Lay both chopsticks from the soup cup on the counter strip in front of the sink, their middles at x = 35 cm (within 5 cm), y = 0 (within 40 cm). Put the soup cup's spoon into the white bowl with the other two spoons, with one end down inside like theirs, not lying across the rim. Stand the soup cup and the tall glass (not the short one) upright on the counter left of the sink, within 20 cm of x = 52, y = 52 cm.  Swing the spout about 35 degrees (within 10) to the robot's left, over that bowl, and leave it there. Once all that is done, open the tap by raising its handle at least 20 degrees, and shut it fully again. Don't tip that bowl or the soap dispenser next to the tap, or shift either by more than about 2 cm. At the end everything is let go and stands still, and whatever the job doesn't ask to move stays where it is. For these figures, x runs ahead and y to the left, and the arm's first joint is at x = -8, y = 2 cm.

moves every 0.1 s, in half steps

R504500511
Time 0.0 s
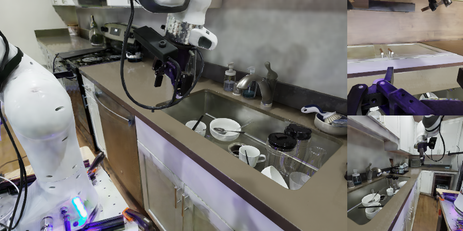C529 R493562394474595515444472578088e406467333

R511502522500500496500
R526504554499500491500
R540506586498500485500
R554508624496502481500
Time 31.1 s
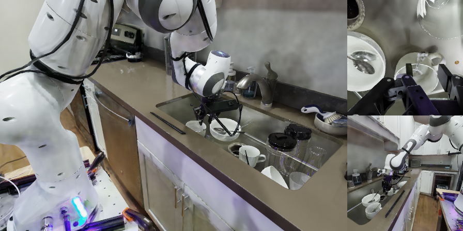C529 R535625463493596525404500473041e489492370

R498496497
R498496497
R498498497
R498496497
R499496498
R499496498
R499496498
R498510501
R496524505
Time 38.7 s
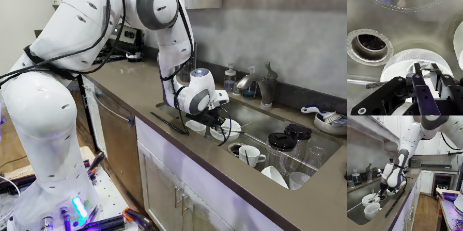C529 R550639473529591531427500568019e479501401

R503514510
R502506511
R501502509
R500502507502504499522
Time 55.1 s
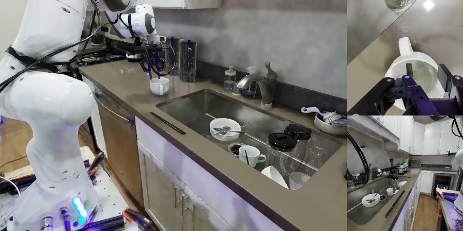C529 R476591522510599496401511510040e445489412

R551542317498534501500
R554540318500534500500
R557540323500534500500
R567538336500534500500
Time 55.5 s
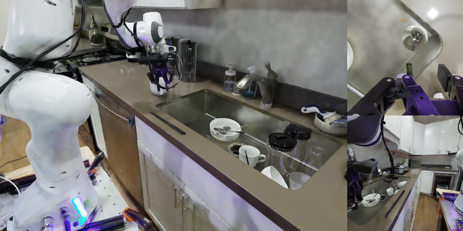C529 R488599496511599491405513527040e446479401

R576538347500534500500
R590538362502534499500
R599538373502534499500
R606540385501532497500
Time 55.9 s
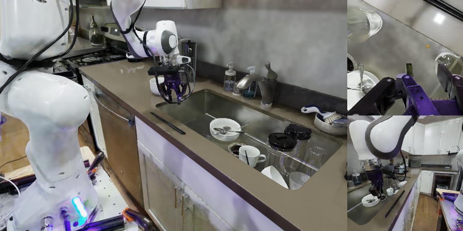C529 R503606472510599487412515545040e449475393

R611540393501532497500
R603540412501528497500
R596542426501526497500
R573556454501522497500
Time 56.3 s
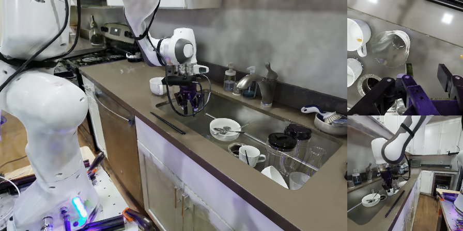C529 R519611454508598484421516558040e453475391

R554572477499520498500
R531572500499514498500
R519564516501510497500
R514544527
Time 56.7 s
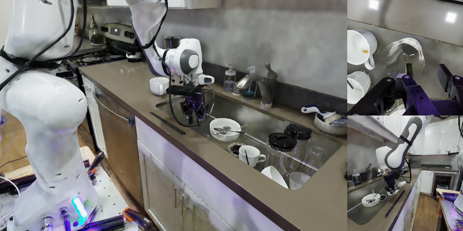C529 R522619449507598482426517565040e457478394

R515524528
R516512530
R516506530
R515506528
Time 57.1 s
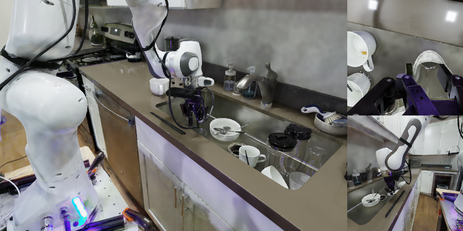C529 R523621449508598482427518566040e458479395

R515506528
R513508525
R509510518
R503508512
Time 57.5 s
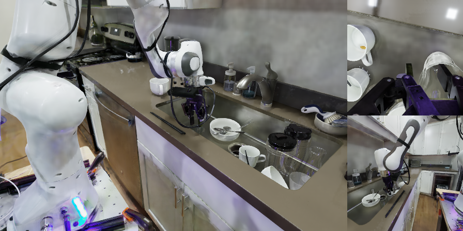C529 R524621452509598483427518566040e458480396

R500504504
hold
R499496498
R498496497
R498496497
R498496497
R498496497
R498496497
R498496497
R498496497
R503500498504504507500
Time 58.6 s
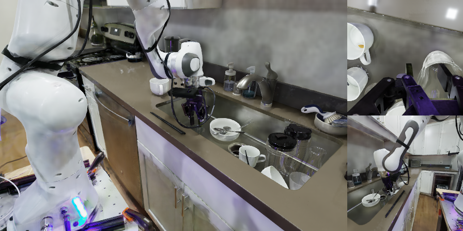C529 R524622453508598483427518566040e459481397

R508504502508506509500
R522516510521514520500
R536526521532522530500
R546534526537524534500
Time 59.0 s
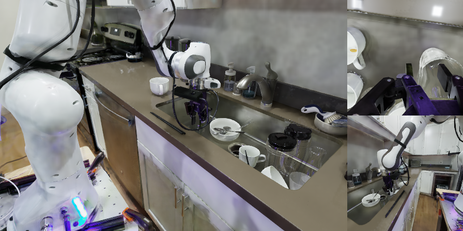C529 R526623454498600493432504573040e463482394

R553542529538524533500
R543542528530518526500
R529538529523512519500
R513540529514506512500
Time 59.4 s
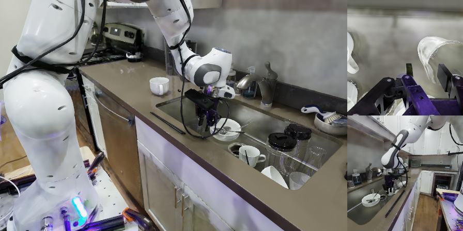C529 R533627454486599508440485579040e472486391

R500540528507502508500
R492554526505500504500
R491568524
R492574521
